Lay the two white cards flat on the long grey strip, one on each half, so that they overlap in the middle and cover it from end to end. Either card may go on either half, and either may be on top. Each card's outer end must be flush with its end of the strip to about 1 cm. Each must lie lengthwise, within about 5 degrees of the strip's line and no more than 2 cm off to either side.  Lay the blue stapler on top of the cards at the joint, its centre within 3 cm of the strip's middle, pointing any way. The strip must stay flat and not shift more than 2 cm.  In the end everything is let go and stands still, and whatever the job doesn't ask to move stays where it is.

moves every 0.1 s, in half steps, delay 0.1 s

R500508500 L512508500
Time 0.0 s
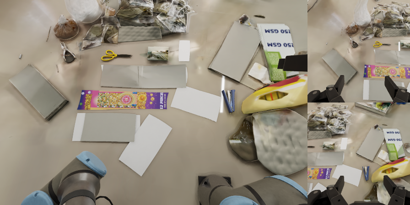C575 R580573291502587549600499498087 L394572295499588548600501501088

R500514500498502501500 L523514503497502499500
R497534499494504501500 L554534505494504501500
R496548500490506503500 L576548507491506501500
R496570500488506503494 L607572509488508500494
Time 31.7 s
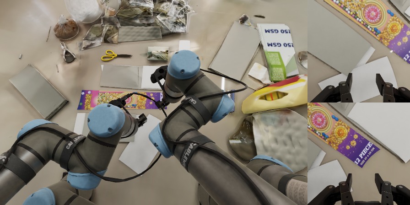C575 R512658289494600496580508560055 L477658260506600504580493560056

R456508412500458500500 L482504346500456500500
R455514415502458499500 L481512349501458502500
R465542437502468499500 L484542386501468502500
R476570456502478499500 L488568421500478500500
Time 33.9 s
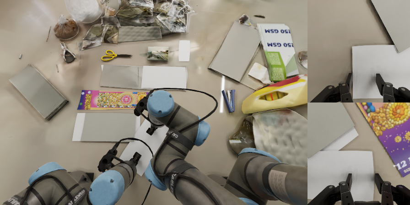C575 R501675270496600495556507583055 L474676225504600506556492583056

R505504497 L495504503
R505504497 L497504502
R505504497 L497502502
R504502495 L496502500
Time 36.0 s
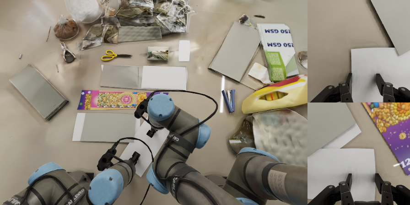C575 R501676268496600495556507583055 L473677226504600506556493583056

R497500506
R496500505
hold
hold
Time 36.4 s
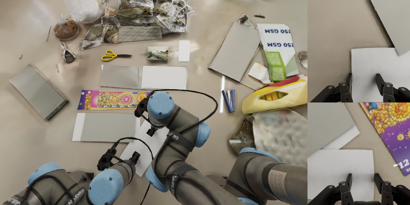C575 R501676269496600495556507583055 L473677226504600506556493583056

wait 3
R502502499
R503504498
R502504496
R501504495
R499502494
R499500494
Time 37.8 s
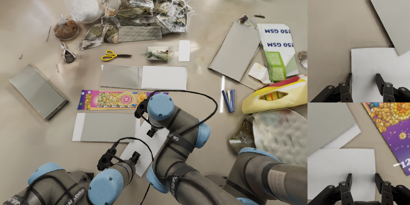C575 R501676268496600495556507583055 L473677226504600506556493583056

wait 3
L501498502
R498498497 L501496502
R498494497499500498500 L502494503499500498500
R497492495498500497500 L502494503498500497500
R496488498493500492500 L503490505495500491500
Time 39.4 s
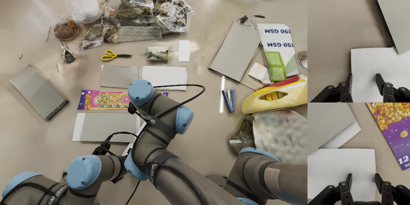C575 R502672267515597481557508582055 L474672225523597493554493584056

R522498482 L526498489
R522498482 L526498489
R519498484 L524496493
R512498488 L517496497
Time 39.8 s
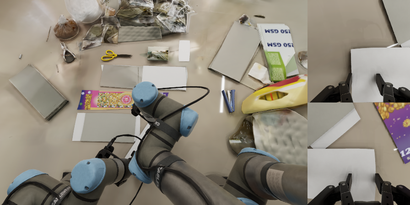C575 R506671265516597480557508582055 L478672223525597493554492583056

R507498491 L512496500
R501498495 L506496503
R500498496 L505496504
L503496505
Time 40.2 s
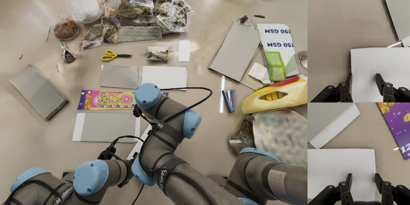C575 R507671264516597480557508582055 L479672222524597493555493584056

L501498506
L501498506
L503498505
R498498497 L502498503
R498498497 L502496503
R498500497 L502496503
R496500498 L502498503
R496500498 L502498503
R498500497 L502498503
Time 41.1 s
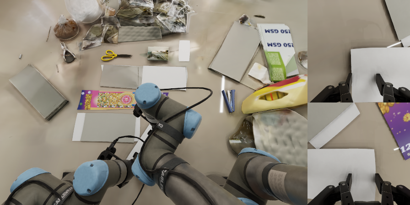C575 R508671264516597480557508582055 L479672222525597493554492584056

R498498497 L502498503
R498498497 L502498503
R495496503502500503500 L499494510504500502500
R493492509504500507500 L497490515506500506500
R487484526508502514500 L488482535510502513500
R486478539511504519500 L481478551513504518500
R482480557512514516500 L465480579514514515500
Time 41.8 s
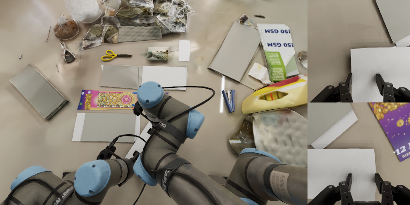C575 R506669267510598483557508582055 L478670225519598496556492583056

R483486566510524513500 L454486596511522510500
R482492573506532506500 L443494617507532505500
R482496576503534505500 L442498622506534503500
R481498574501536502500 L442500627504538502500
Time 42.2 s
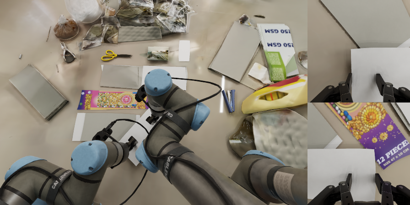C575 R503667282501599489570507571055 L468668246512599500570492571056

R478500573502538503500 L443498628503536501500
R477500571504538502500 L444498630503536501500
R474500571504536502500 L446500629504536500500
R472498570502536503500 L450500632504538500500
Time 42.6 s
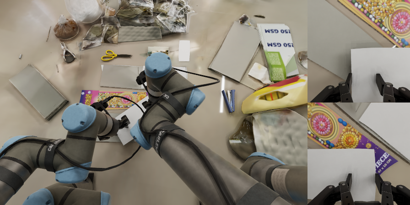C575 R501667294498600491584507555055 L458668266511599499583491555056

R470498571502536503500 L450500632504538500500
R467498570502538503500 L451498633504536500500
R466500569504536502500 L454500631504536500500
R465500567504536502500 L457500632503536501500
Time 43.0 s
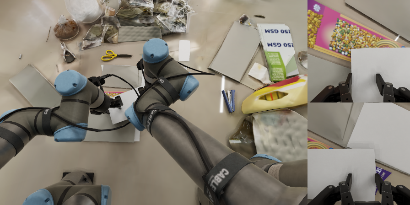C575 R496667308495600494595506531055 L447668293510599499594491532056

R463500568504536502500 L459500631503538501500
R459498568502538503500 L461500632503538501500
R457498569502536503500 L463500631503538501500
R458506566504532502500 L467508621503532501500
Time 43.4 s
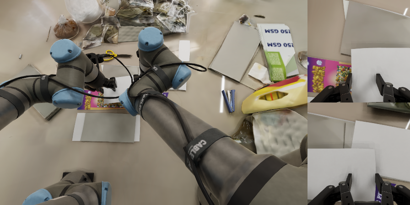C575 R491667319494600496599507511055 L440667314509600499599492511056

R459512564504528502500 L470514611502528499500
R465522555504518502500 L479526582502518499500
R471526549502510503500 L484532563500512500500
R479524535 L492530535
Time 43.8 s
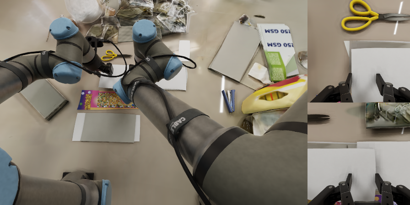C575 R485671331493600499600507495055 L434671334508600499600492495056

R484516524 L495524524
R489506509 L502512508
R490502503 L504508502
R492498502 L506502499
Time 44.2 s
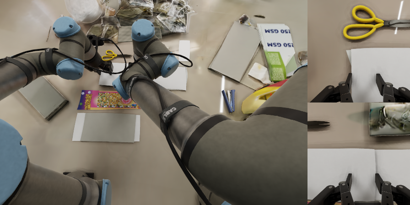C575 R483673334492600499600507494055 L433673338507600499600493494056

R494498501 L505504497
R494496501 L505504497
R493496500 L505504497
R493496500 L505504497
R493498500 L505504497
R493498500 L505508497
R493500500 L505510497
R497500499 L502514496
R502502499 L498514497
R508486498 L494498497
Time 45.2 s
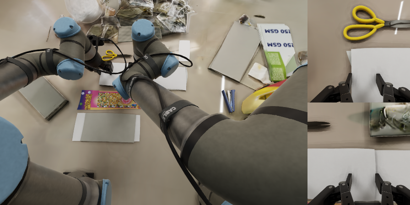C575 R483674334492600500600508494055 L432674338507600499600492494056

R511472498 L489478497
R517432497 L488436495
R519406496498500501500 L491404496
R562406482493498500500 L484402484
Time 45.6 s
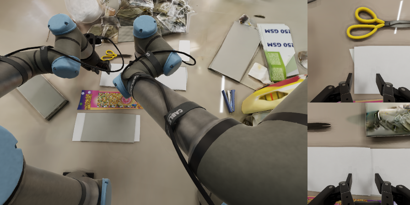C575 R486667334492600499600508494055 L431668337508600498599492494056

R602432468486496499500 L474422471501498502500
R643464451482496497500 L465450460
R651480449479496496500 L462464455500498504500
R658490445479494496500 L461474453
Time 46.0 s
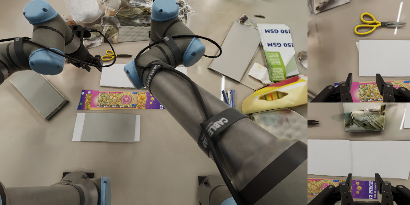C575 R504656328493599490600506496055 L426654332507600499600493495056

R657490447477494497500 L461474453500498504500
R656490446478494499500 L461474453
R657492447477496497500 L463474452500498504500
R657492447479496496500 L463474452
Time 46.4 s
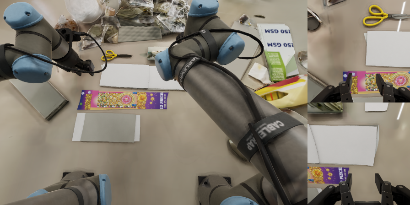C575 R533654318496597476600504499055 L419649324505600500600495496056

R657492447479496496500 L464474454500498504500
R656490446479494496505 L462474455
R656490446479494496505 L462474455500498504500
R657492447479494496506 L461474453
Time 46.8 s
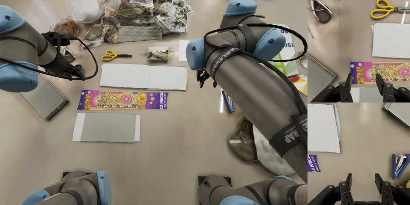C575 R565653307500592461600501502060 L411643315502600500600498497056

R658492449480494498500 L463474452499498505500
R626524458483496498500 L471480462
R596554469487498498500 L478484471
R546564484493498500500 L488494484
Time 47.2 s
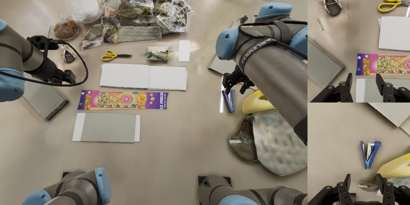C575 R588654300502588452600500504061 L406639309500600500600500498056

R521550492 L495498491
R501526497 L501502497
R499512498
hold
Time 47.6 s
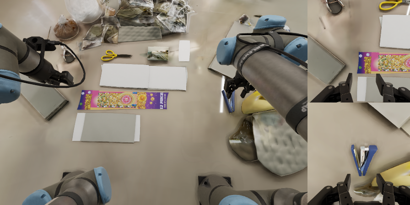C575 R592662298502587450600500505061 L405639308500600500600500498056

hold
R499512498
R501526497
R501546497
R501558497
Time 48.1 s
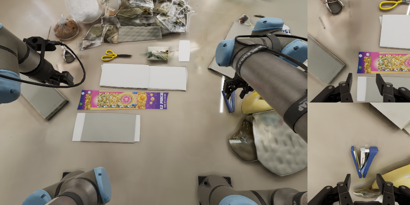C575 R592666298502587450600500505061 L405639307500600500600500498056

R502552499
R502540499
R500520500500498500493
R499510498500498500493
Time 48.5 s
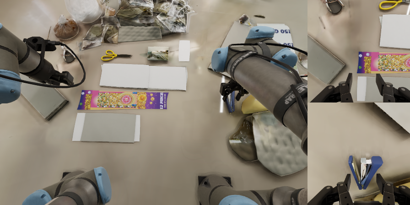C575 R592673298502587450600500505061 L405639307500600500600500498056

R500500500500500500479
R500500500500500500486
R500498500500500500471
R500498500500500500484
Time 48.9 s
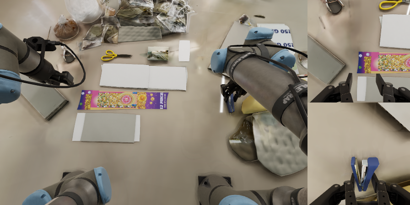C575 R592674298502587450600501506038 L405639307500600500600500498056

R500498500500500500461
R500496500502500499474
R501496502502500499475
R501498502500500500474
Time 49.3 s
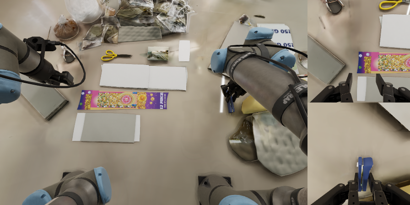C575 R592674298503587450600500506025 L405639307500600500600500498056

hold
hold
hold
hold
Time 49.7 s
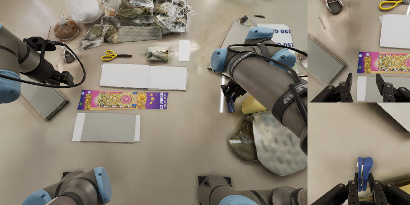C575 R592674298503587450600500506025 L405639307500600500600500498056

R494488501
R488474503
R467446510
R452428517
R413434530
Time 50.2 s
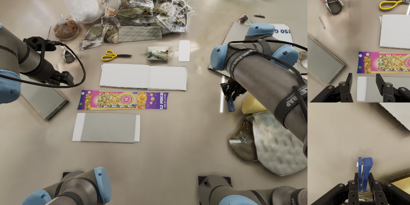C575 R589668299503586450600500506025 L405639307500600500600500498056

R388452538
R359476548
R353490549
R348500550
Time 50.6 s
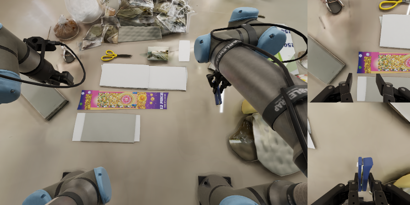C575 R565660307503587450600500506025 L405639307500600500600500498056

R348502550
R348502550
R347502548
R347500548
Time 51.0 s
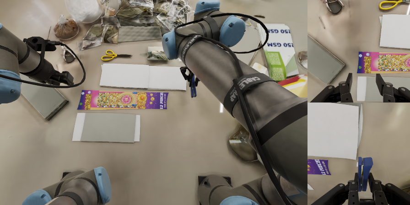C575 R541660315503587450600500506025 L405639307500600500600500498056

R347502548
R347502548
R347502548
R353506547
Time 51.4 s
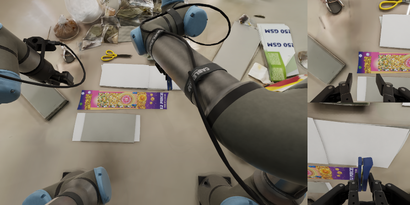C575 R513660324503587450600500506025 L405639307500600500600500498056

R358514546
R384536536
R406552530
R445552516
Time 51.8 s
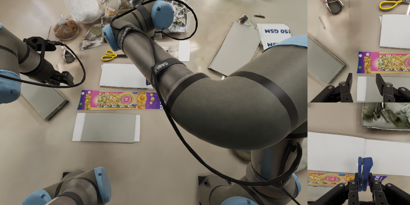C575 R489664332503587450600500506025 L405639307500600500600500498056

R462540511
R485520502
R491510501
hold
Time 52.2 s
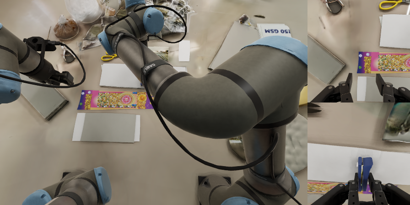C575 R483670333503587450600500506025 L405639307500600500600500498056

hold
R498504501
R498506501
R500508500
R500506500
R501504497500500500534
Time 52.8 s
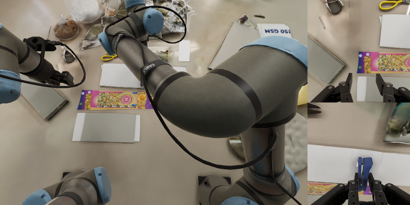C575 R483671334503587450600500506025 L405639307500600500600500498056

R500502500500500500534
R500500500500500500534
R500498500500500500524
R502500499499500498510
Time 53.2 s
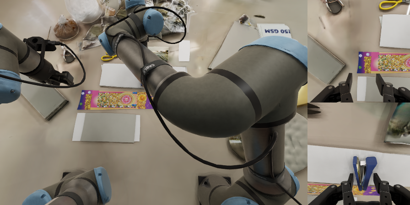C575 R483672334503587450600500506054 L405639307500600500600500498056

hold
R500498500
hold
R500486500
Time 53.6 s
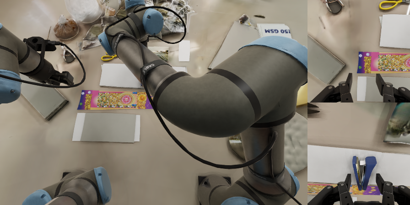C575 R483671333503586450600500506059 L405639307500600500600500498056

R500474500
R500440500
R500414500
R518398487
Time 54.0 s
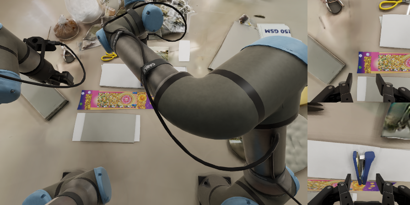C575 R483663333503586449600500506059 L405639307500600500600500498056

R535402473
R565418448
R583436435
R588450429
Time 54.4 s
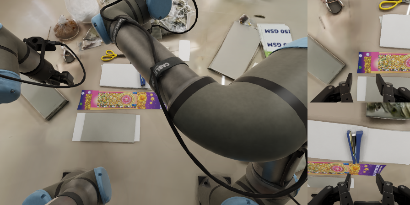C575 R490650327503586449600500506059 L405639307500600500600500498056

R581456436
R557468455
R540478470
R517488490
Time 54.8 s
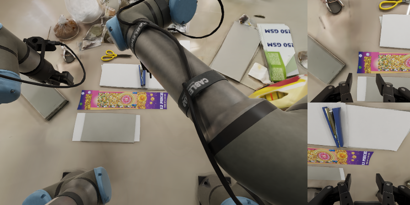C575 R503643317503586450600500506059 L405639307500600500600500498056

R509494495
hold
hold
hold
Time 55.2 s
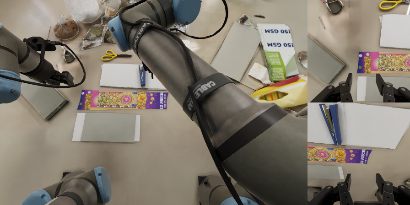C575 R505642316503586450600500506059 L405639307500600500600500498056

hold
hold
hold
hold
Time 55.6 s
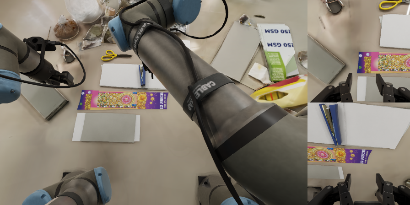C575 R505642316503586450600500506059 L405639307500600500600500498056

hold
hold
hold
hold
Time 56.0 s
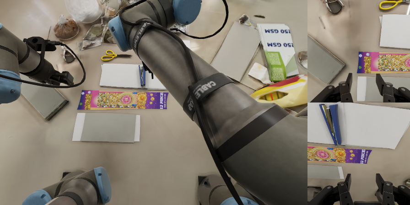C575 R505642316503586450600500506059 L405639307500600500600500498056

hold
hold
hold
hold
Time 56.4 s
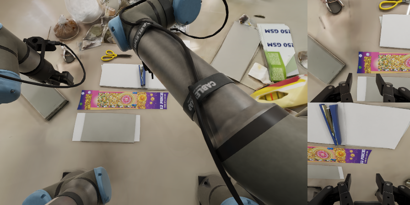C575 R505642316503586450600500506059 L405639307500600500600500498056

done
